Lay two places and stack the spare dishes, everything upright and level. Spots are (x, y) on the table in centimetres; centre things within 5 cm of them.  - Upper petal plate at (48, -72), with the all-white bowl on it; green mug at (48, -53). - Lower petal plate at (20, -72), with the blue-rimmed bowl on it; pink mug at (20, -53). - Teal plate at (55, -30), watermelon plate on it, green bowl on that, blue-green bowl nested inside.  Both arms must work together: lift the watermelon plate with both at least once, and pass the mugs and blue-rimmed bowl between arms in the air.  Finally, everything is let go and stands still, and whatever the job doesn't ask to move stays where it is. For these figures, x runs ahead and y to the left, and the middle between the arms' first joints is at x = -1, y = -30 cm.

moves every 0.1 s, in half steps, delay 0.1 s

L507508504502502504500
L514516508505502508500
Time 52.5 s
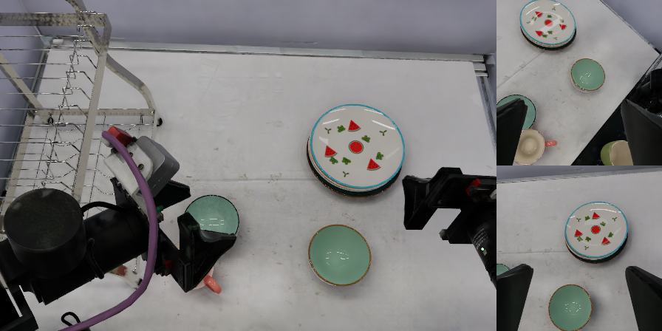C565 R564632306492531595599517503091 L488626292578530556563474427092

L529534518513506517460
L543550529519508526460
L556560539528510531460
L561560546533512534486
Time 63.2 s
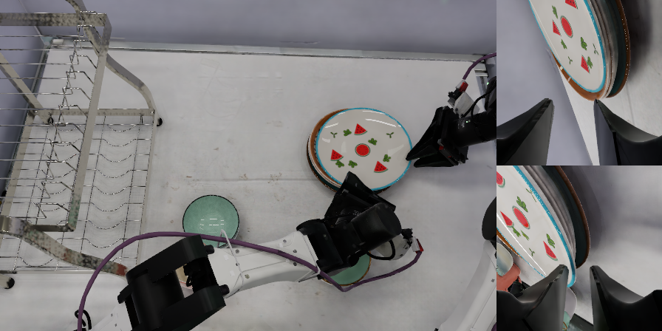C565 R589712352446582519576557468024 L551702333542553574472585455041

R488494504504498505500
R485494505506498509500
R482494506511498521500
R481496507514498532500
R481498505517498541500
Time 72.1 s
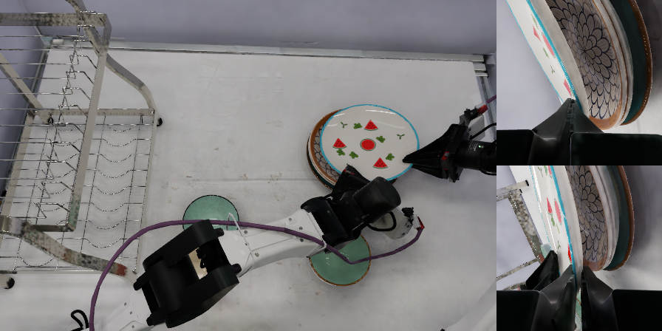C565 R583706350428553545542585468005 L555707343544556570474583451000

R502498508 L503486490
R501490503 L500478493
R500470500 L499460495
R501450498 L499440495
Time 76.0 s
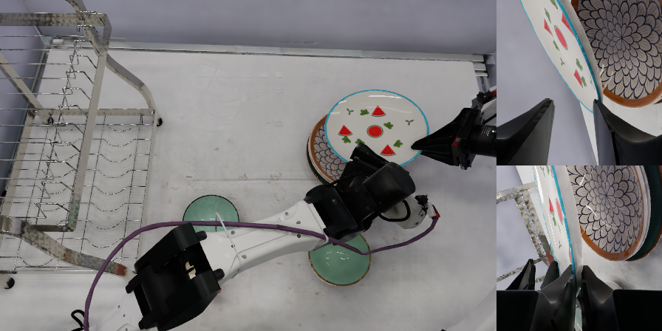C565 R584694351429554546544584469005 L556691343544554572476584452039

R500492500 L497512498
R500492500 L497512498
R500492500 L493504489
R500492500 L486498480
R500492500 L476484467
R498492499 L466472452
R498492499 L466454449
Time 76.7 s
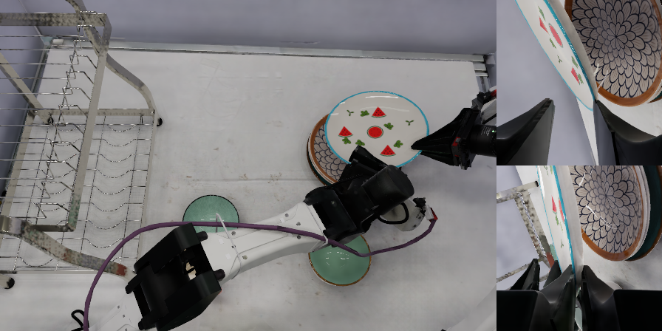C565 R584694351429554546544584469006 L554694341542556571473583451040

R498494499 L472420457503500490500
R498494499 L481406477507498485500
R497494501 L483416490507498485500
R497494501 L488436497506496490500
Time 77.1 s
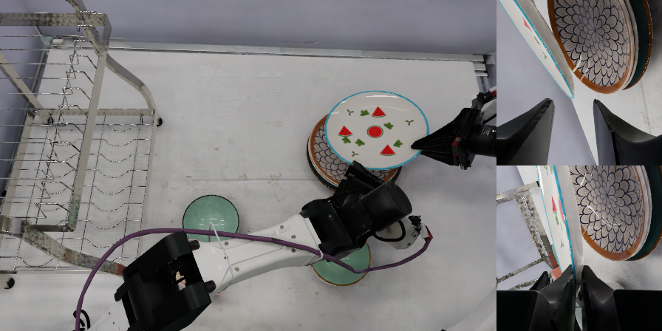C565 R584694351429554546543584468006 L552692334543559569470581449040

R498496499 L487452499507496492500
L487456499506498494500
L487456502506496494500
L489454503507496492500
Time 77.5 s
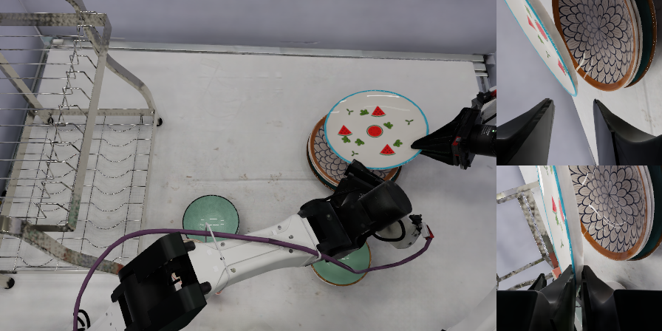C565 R583693351429553546543585469006 L551691334543558569471581449040

L493458503507498492500
L495472501503498495500
L499490502
L503506502
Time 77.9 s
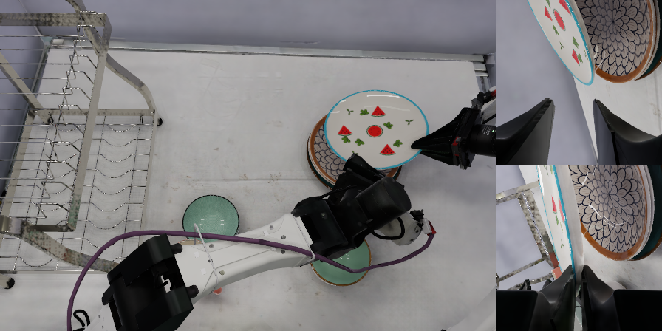C565 R583693351429553546543585469006 L550685334544555571474583451040

L504512500
L504510500
L504510500
L503510502
L503510502
L503510502
L504510500
L504510500
L504510500
L504506500
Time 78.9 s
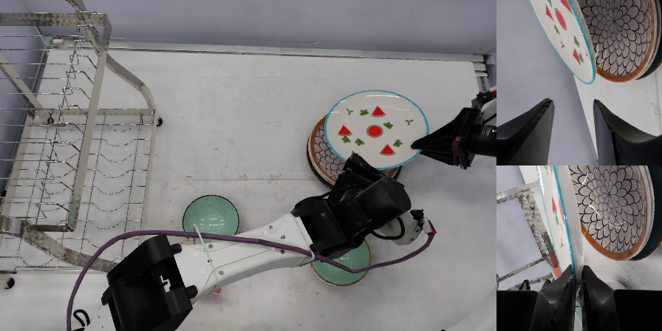C565 R583693351429553546543585469006 L550685334544555571474583451040

hold
L503496499
L502492501
L502492501
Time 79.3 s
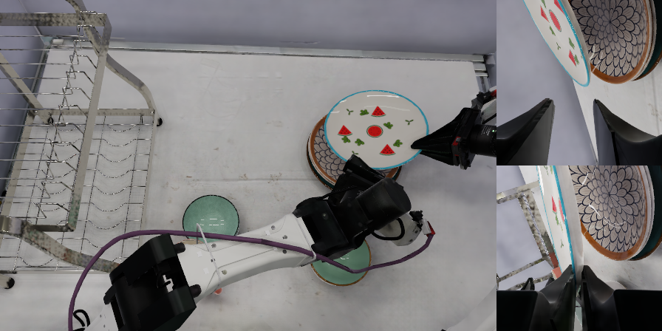C565 R583693351429553546543585469006 L550686334544556570474583451040

L502500504500500493488
L504506505497500489488
L506524509494500480491
L506544513488500474500
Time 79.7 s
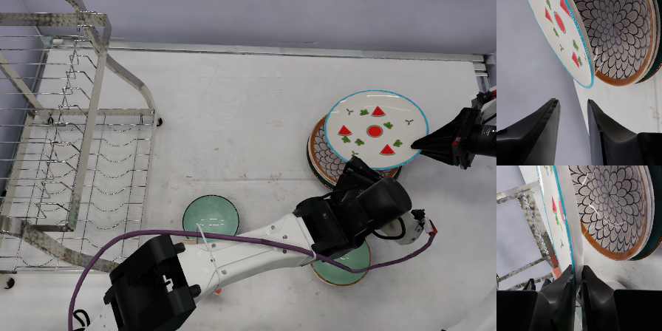C565 R583693351429553546543585469006 L551685334546554571477584451028

L507560523486500473500
L512558535485500475500
L520548545491500480500
L524548545493500489500
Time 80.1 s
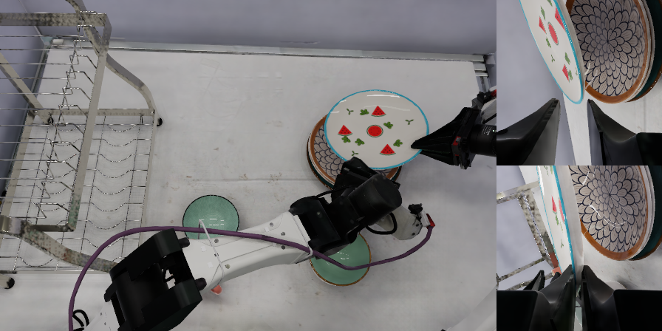C565 R583693351429553546543585469006 L553691337551552569487584447028

L525538536496502495500
L524516531499502495500
L513496522500502493500
L504490516501502494500
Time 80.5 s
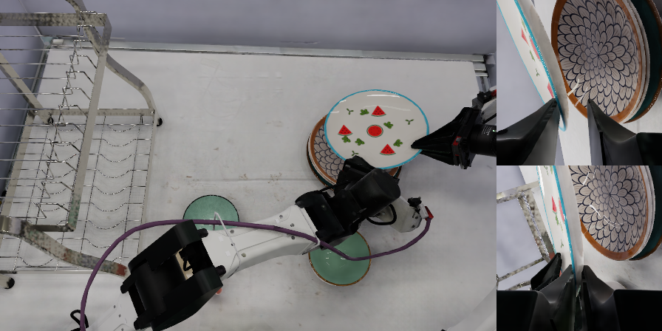C565 R583693351429553546543585469006 L557698341552553567488582444028

L499494513
L497496512
L497498510
L496500511
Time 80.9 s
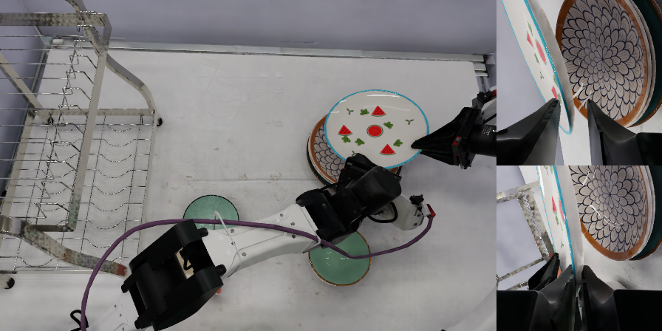C565 R583693351429553546543585469006 L558697342553552567489583445028

L495502509498500499484
L495504504500500500484
L498504499499500502476
L500504496499500502487
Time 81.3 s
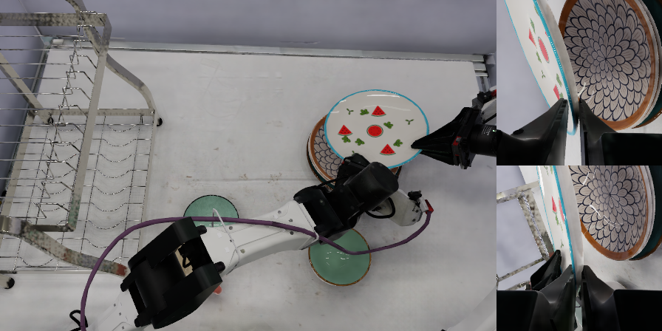C565 R583693351429553546543585469006 L557697343554551567490583444010

L500504496500500500493
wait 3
R500494500 L499494497
R500486500 L499486497
R500472500 L499472497
R502458501 L499458497
R502452501 L499452497
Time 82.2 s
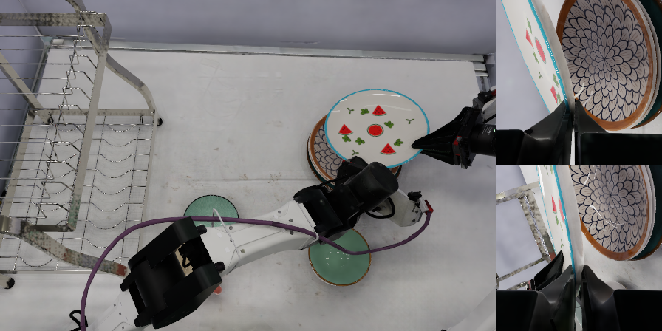C565 R584692351429553546543585469006 L557697343554551567490582444004

R500452500 L499450495
R498464496 L495462492
R498474496 L494470491
R496478495 L494476491
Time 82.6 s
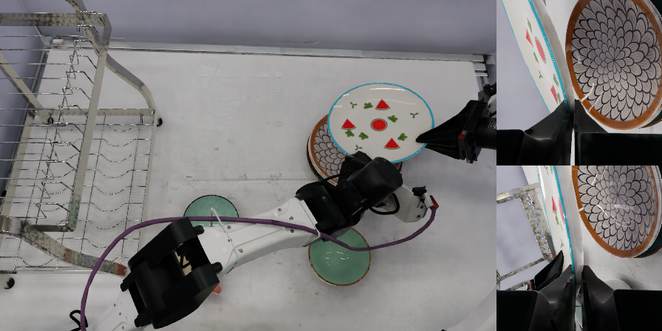C565 R584688352429553547544585470006 L558693344554550567491583445004

R496480495 L494476491
R496480495 L494476491
R495480497 L492478493
R497482498 L494480494
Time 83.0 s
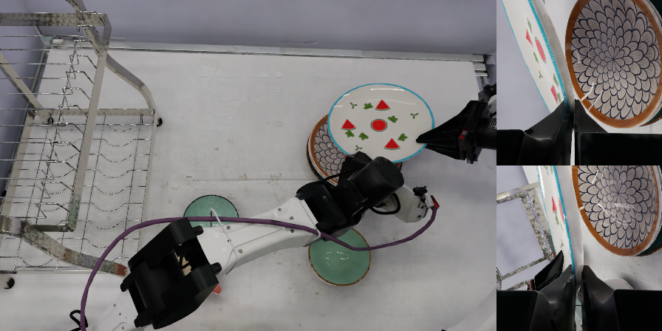C565 R584688351429553546543585469006 L558692344554551567491583444004

R497486501 L495486497
R498494503 L496494500
R500502504
R500506504 L499504502
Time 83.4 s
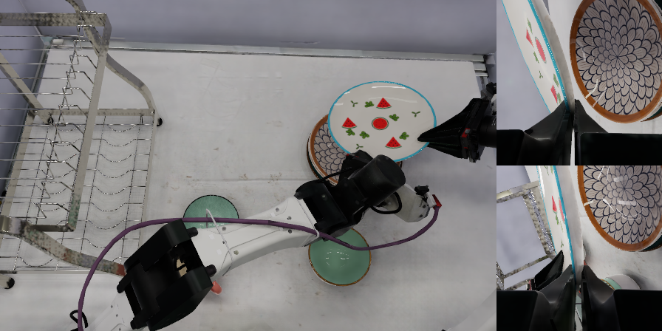C565 R584685351429553546543585469006 L557690343554551567491583444004

R500506504 L499504502
R500506504 L499504502
R500506504 L499504502
R500506504 L499504502
R500506504 L499504502
R500506504 L499504502
R500506504 L499504502
R501506503 L499504502
R501506503 L500504500
R501506503 L500504500
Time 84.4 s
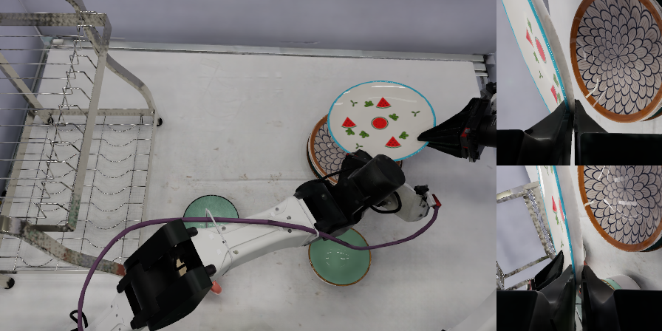C565 R584685351429553546543585469006 L557690343554551567491583444004

R502506501 L500504500
R502506501 L500504500
R502506501 L501504498
R502506501 L501504498
R502504501 L501504498
R502504501 L501504498
R502504501 L501504498
R502504501
R502504501
R502504501
R502504501
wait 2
R502500501500500500520 L488496500501498503497
R500498500501500498520 L476490502502494504497
R500498500501500498518 L448478506504488509497
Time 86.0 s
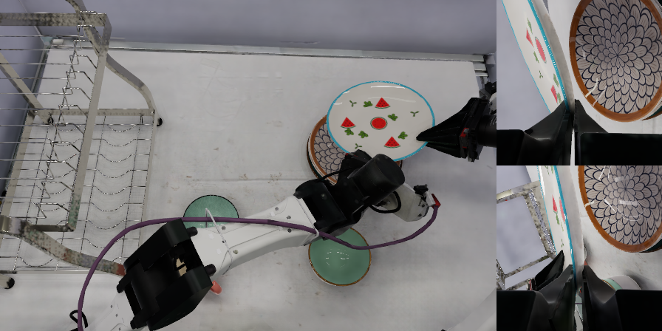C565 R583685351428552546542586470015 L557690343553552567490582444004

R503504499 L426458511508482510497
R504506498499502495500 L418450511510480511497
R509506494498502492500 L407436514514478508497
R516510489494502487500 L408406521522474499497
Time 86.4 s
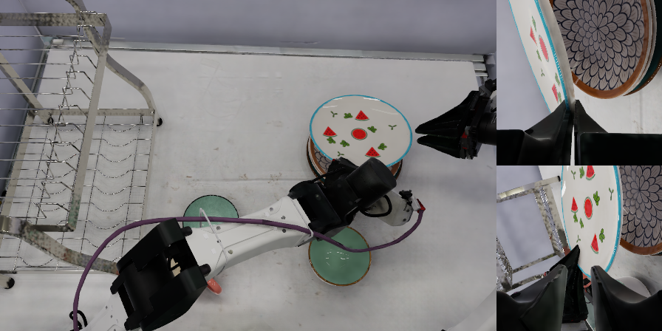C565 R582682352425547547538588473025 L548697341543562565482577439004

R517514487492502486500 L432376531529476487497
R515516486490502485500 L459356541533478476497
R514522485489502484500 L486356543535482470497
R519524481487504483500 L467366539536478475497
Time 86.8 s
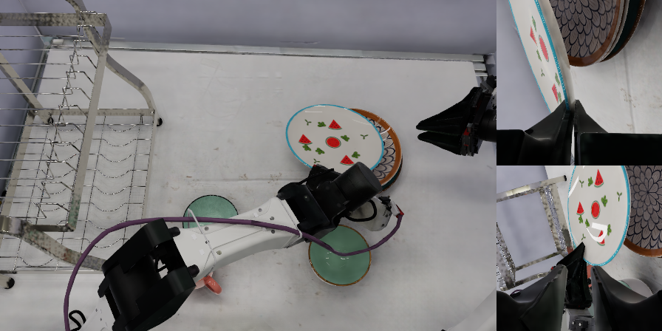C565 R582680353424544548537590475025 L538698340534567566477574437004

R519526481487504483500 L471380536532480477497
R529516475490504482500 L445388544535474481497
R537506469490504482500 L428390557537470485497
R544498466490502482500 L413394562538466488497
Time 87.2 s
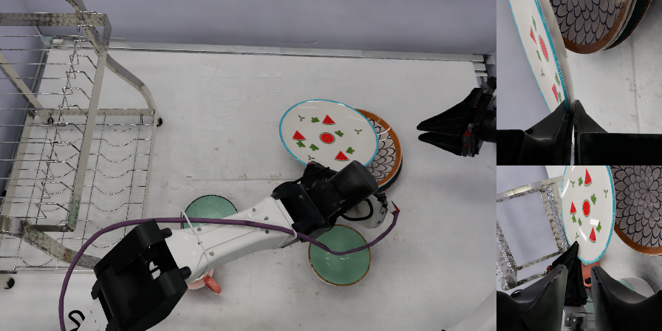C565 R583680352424544548536590474025 L534696340531566568477575437004

R540504461486504480500 L412408576539466486497
R530514458485506479500 L421420585540468484497
R521530454480508479500 L431432582540470484497
R510546452477514477514 L444448578539476482497
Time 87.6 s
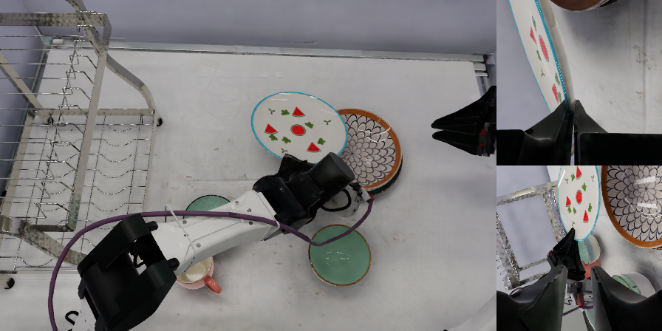C565 R587676351426544550536590474025 L521699346520566572478575437004

R502562450473520472514 L454460573538480479497
R499574455471526466511 L461474568537484478497
R508566472476522467500 L476456558535486477497
R510572480477524465500 L484462561536488475497
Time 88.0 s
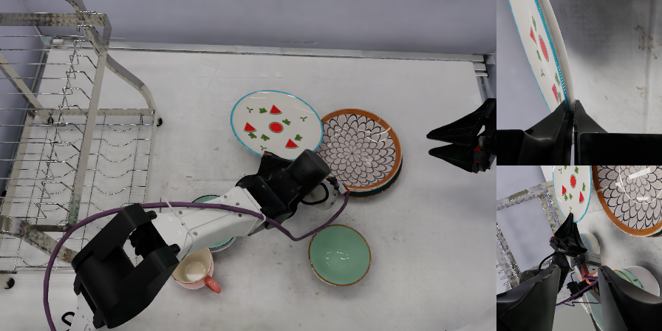C565 R585680345429549551535587466039 L511707351514565574479575438004

R503582483475528464500 L489474561534490474497
R494600475471532464500 L484498561533492476497
R501584479474528466500 L486498554529492480497
R506580487476532462500 L486510554527492482497
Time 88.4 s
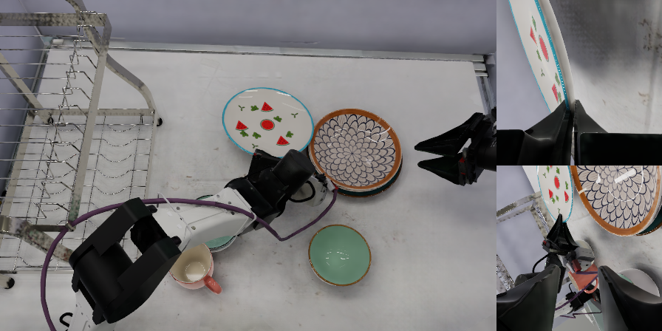C565 R581687342435556552536582456039 L507712355515562577482578440004

R512582488477534460500 L490510552529492480497
R507592481474536461500 L494508552530494478497
R510580483478532463500 L498494550530494478497
R519574488480532464500 L495500544525494482497
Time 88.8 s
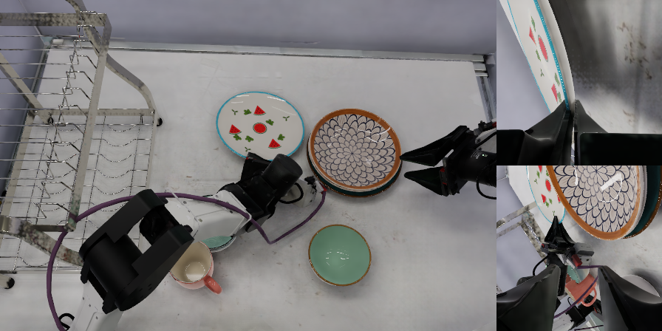C565 R577694340444563553536577447039 L504720358515560579484580442004

R524570491482530464500 L493506535520494486497
R522570487481530465500 L492510528517494487497
R523566486481526465500 L490514524515496490497
R525560485483524466500 L488516521511496493497
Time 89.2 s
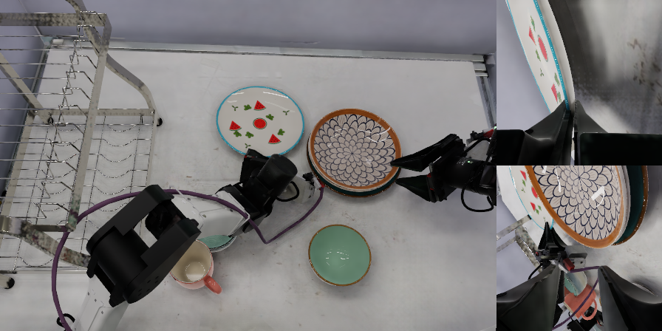C565 R575700339451568554535572441039 L504722361517556581488583446004

R529554487485522467500 L487516518510496495497
R530554485486522468500 L486518515508496495497
R528552484485522470500 L485522510507496497497
R527552482485522470500 L484524507505496499497
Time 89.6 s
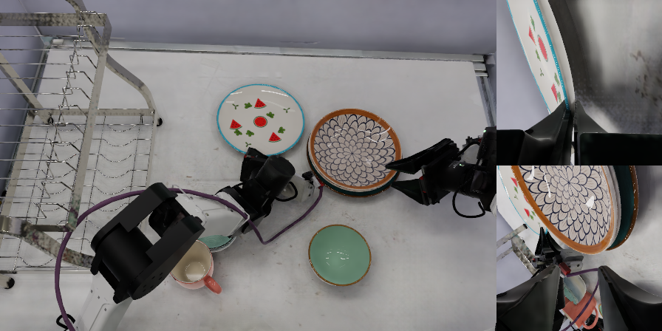C565 R573703339455571554534570437039 L505723363518553583489585448004

R528550484485520470500 L484526507505496499497
R531544484488516469500 L482524506
R534540486490514470500 L484522504
R534538486490514470500 L482520503
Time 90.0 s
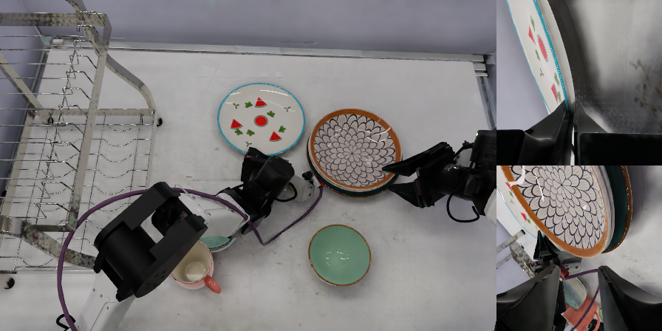C565 R573705338458573554533568434039 L505724364518551584491586450004

R534536483489514472500 L482520503
R534536483489512472500 L482520503
R534536483490512473500 L482520503
R533534485489510475500 L482518503
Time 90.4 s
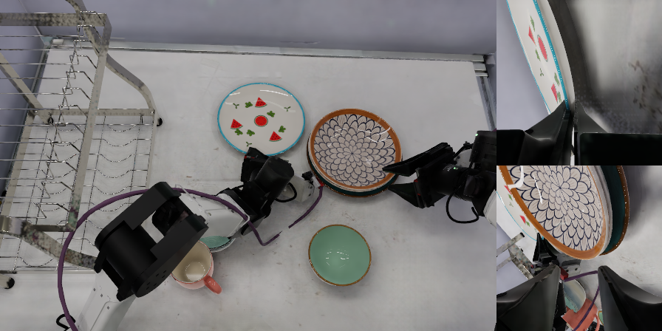C565 R573705338460574554534567434039 L505724364519551584491586450004

R530530490490510478500 L483516501
R528524496494508480500 L484514500
R524520496494506482500 L485512498495496504497
R519516495494504487500 L488510497495496504497
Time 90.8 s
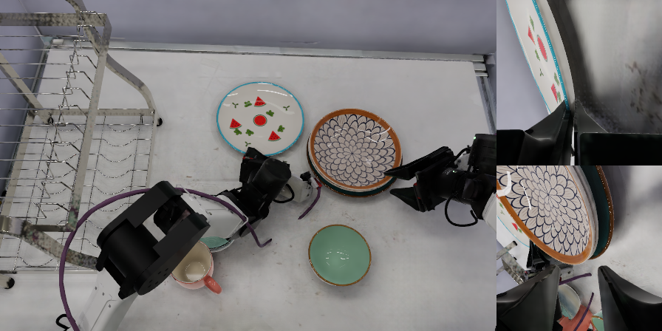C565 R575707337465577553535563431039 L504725364519549585492587452004

R514510497496504491500 L490510497495498504497
R508506498 L491510495495498504497
L491510495
L491510495
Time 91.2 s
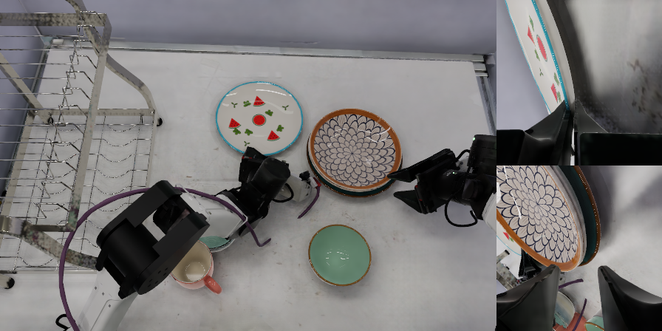C565 R577709336471580552537560429039 L504725365518549585492587452004

L493508496
L496508495
L496508495
L498506496
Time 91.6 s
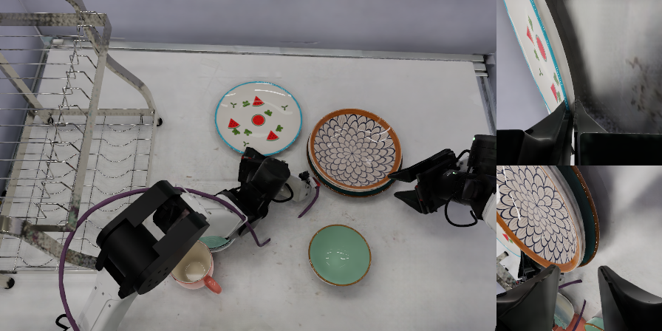C565 R577709336471580552537560429039 L503726365518549585491587451004

L499504497
L499504497
L499504497
L499504497
L499504497
L499504497
L500494504500500500531
L503484511500500500531
L504482512501500498527
L503500502
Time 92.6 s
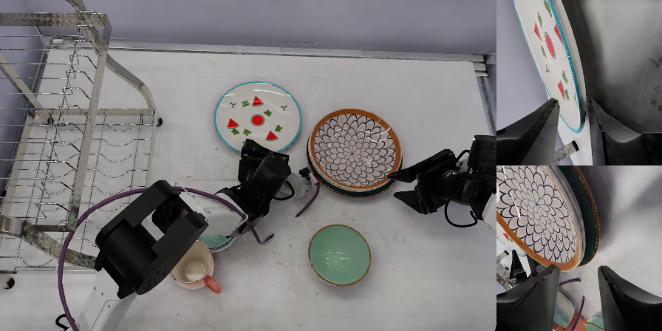C565 R577709336470580552537560429039 L503723366516548586492588453031

L506498494497504498500
L503492488497506498500
L501478471497506498500
L499464455497506498500
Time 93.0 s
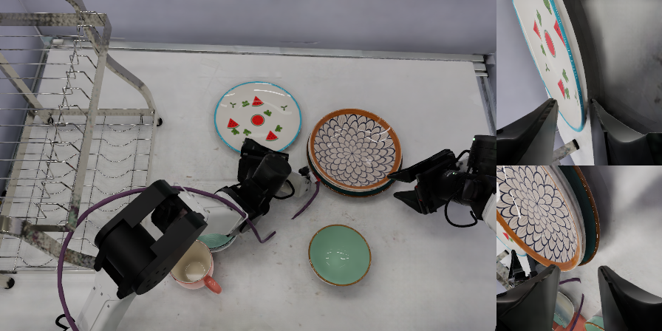C565 R577709336470580552537560429039 L502723365515549586491587452033

L518448448496504491500
L544436447496504484500
L583422464494504471500
L612410477494504459500
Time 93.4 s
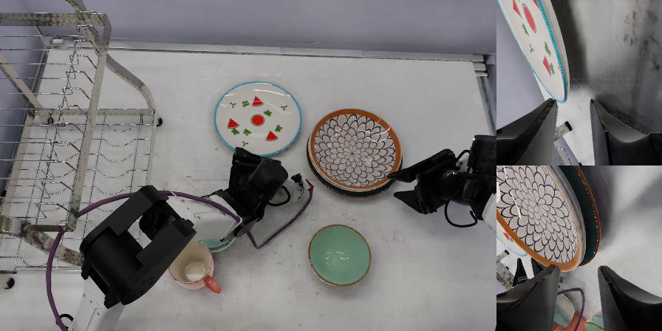C565 R577709336470580552537560429039 L497723358509557582489582444034

L618404494497502454500
L630398506497500447466
L634406506494500445466
L623418504494502448478
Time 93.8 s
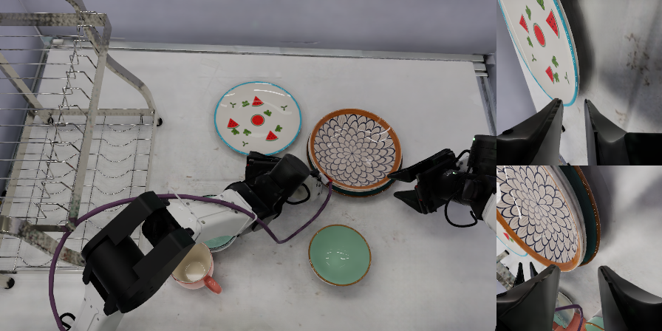C565 R577709336470580552537560429039 L507717356512562578500578438012

L623436502491502445500
L617454496484502446500
L619460497480500441500
L625452498478500435500
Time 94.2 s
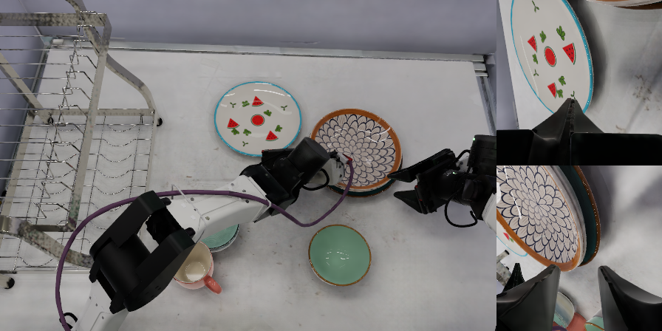C565 R577709336470580552537560429039 L516713357518566573517571432000

L623446497480500432500
L621446496480500432500
L620448498480500429500
L617448500480498429500
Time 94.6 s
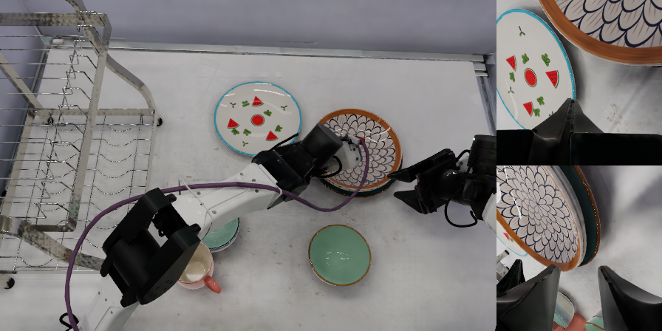C565 R577709336470580552537560429039 L526712356527571565535556425000

L621448505480498429500
L623444509480498429500
R495506504500500500480 L635444512482498429500
R491510506500500500480 L638444508485498432500
